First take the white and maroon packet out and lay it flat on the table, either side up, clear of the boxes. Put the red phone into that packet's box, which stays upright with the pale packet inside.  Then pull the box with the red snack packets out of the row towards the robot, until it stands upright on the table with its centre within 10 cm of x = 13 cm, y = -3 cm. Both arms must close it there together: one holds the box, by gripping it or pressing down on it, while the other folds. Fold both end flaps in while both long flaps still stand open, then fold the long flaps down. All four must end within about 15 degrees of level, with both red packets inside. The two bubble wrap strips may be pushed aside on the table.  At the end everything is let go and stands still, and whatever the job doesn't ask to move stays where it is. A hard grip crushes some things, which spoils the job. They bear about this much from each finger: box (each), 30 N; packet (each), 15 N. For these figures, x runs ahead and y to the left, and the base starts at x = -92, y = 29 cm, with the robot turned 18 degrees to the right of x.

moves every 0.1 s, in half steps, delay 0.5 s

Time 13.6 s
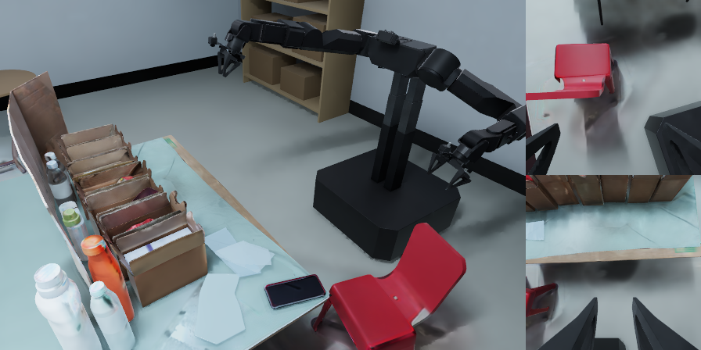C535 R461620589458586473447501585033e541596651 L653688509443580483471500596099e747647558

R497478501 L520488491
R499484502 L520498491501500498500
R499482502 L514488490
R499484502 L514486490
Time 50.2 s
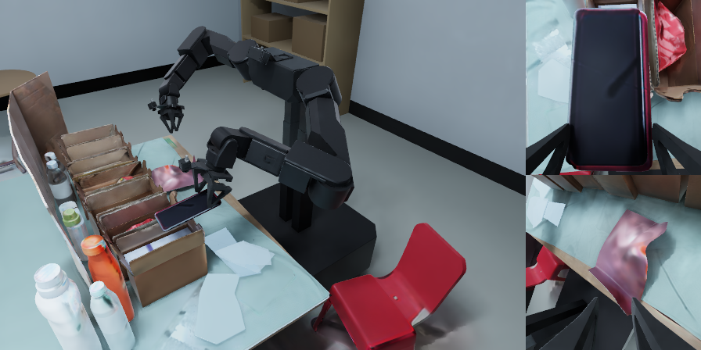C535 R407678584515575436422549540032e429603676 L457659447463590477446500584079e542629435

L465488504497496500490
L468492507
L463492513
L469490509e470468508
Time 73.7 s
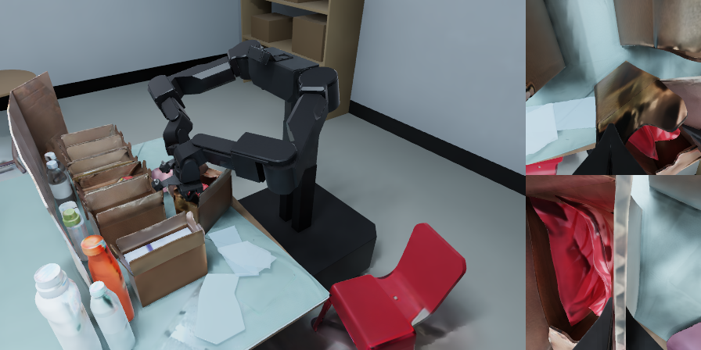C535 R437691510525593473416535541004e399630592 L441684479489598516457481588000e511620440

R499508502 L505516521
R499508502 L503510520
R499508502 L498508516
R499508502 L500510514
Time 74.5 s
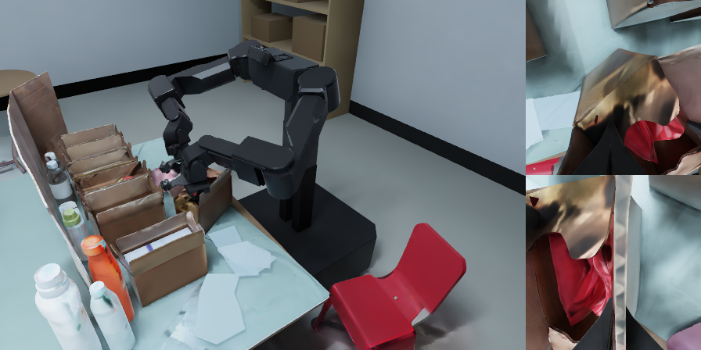C535 R437691510525593473416535541004e399630592 L444689485490598517458481589000e510625441

R499508502 L497504510
R499506502 L499504509
R499508502 L499504509
R499506502 L499504509
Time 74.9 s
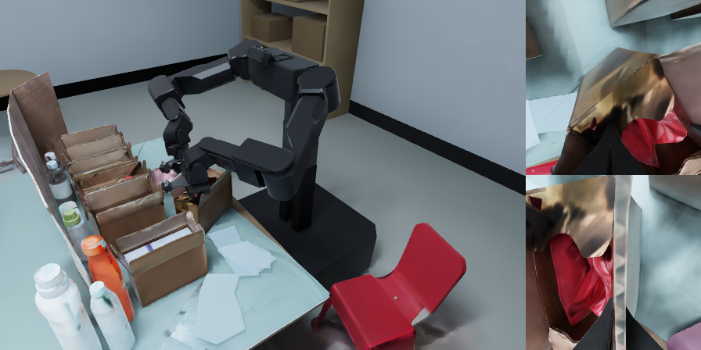C535 R437692510525593473416535541004e399630592 L444691486489598517458480589000e510626441

R499506502 L499504509
R499508502 L499504509
R499506502 L499504509
R499506502 L499502509
R499506502 L499504509
R499506502 L499504509
R500506500 L500502507
R500506500 L500502507
R500506500 L500502507
R500506500 L500504507
R500506500 L500502507
R500506500 L500502507
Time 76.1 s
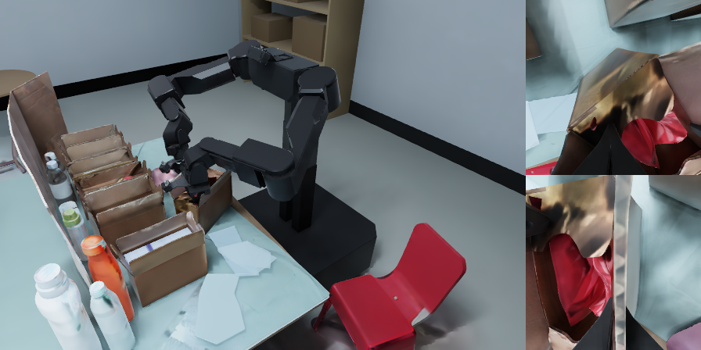C535 R436692510525593473416535541004e398630591 L444691486489598517458480589000e510626441

R500506500 L499476504
R500506500 L498448503
R502508501 L492422497
R500508500 L487402488496500505500
R500508500 L488408486498498506500
R502508501 L519430484501500513500
R502508501 L549448476506502519500
R502508501 L561460470506500516500
R502508501 L568482470506498516500
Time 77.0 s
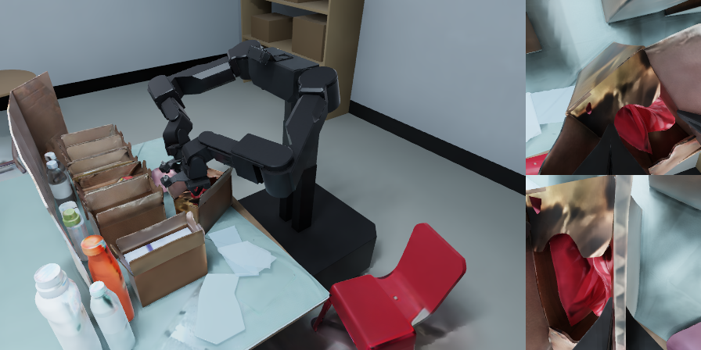C535 R436691510525593473416535541004e398630592 L444684487492598518459480589000e510623441

R502508501 L572494482509504519500
R502508501 L576500483508502516500
R502508501 L551524480503496510500
R502508501 L527542497503500507500e543540501
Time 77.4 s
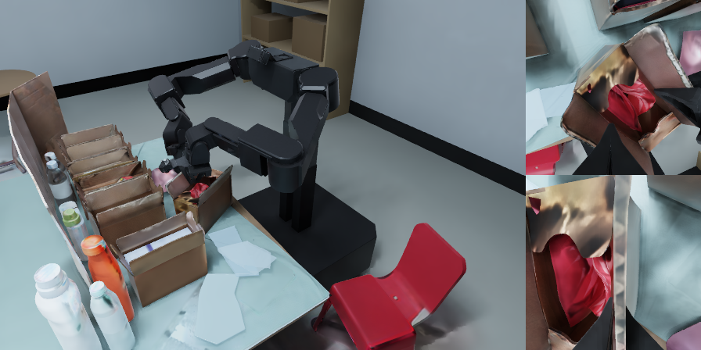C535 R436691510525593473416535542005e398630592 L447673486484597520462475589000e517617438

R502508501 L498544513e498544506
R502508501 L476530517
R502508501 L447502519
R502508501 L441496517
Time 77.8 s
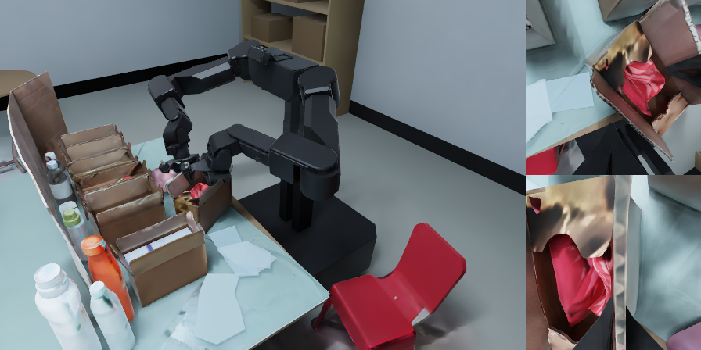C535 R436691510525593473416535541005e398630592 L459673482473593525466467588000e535621434

R502508501 L444498509
R502508501 L447502506
R502508501 L460516501
R502508501 L467522498
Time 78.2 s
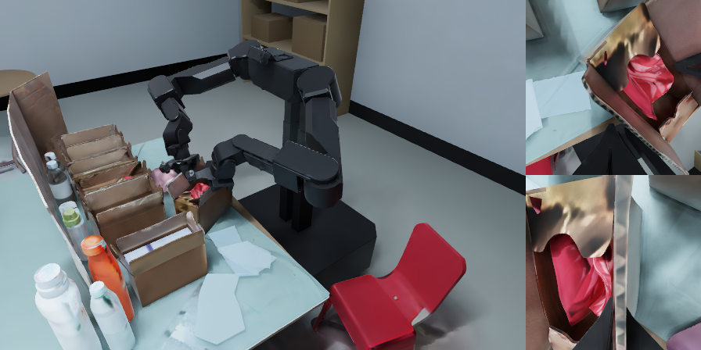C535 R437691510525593473416535541005e398630591 L459681487472592528468464588000e536629436

R502508501 L480528493
R502508501 L490534493
R502508501 L497536490
R502508501 L498532489
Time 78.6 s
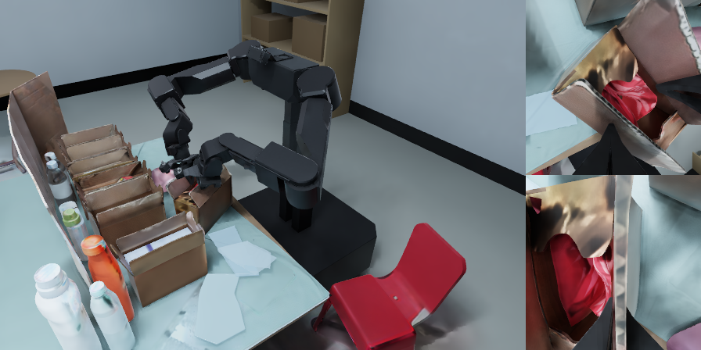C535 R437691510525593473416535541005e398630591 L449683492472592528469464588000e524632438

R502508501 L499508484
R502506501 L502488480e510498497
R502506501500500500516 L503472475e513490492
R502506501500500500516 L503460472
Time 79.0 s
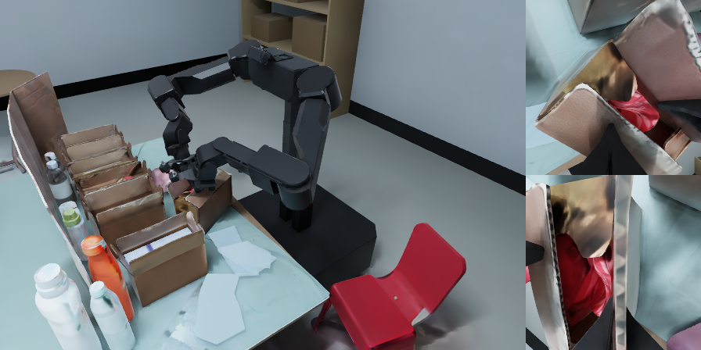C535 R436691510525593473416535541005e398630591 L445688493471592527469464588000e520635440

R495476514503498500510 L502448467497498500500
R489442522 L502438457493498500500
R482416524 L493442451490496497500
R486404519493498503500 L493454455489498495500
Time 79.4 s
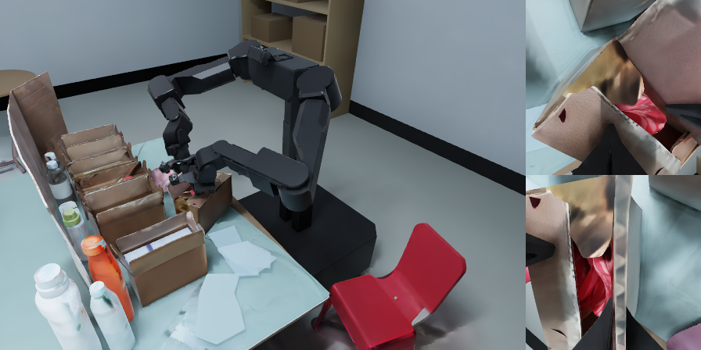C535 R436692510525593473416535542007e398630592 L445689492472592527469465588000e520636440

R491410513492498501500 L493468458489498495500
R520422517487490511500 L492472453487496491500
R545432523485484521500 L490468449485498489500
R550450516487482518500 L488472459488498496500
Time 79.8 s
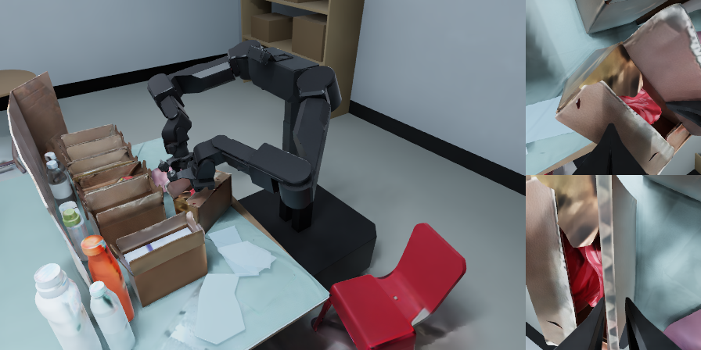C535 R435690514526594477417534544020e398628594 L445683489475593526468466589000e521631439

R561470512489480519481 L488474462489496495500
R567486509489482526481 L492476463490498490500
R580484508490476520493 L487474463489498495500
R585490505489468522500 L471474492491502499500e469452509
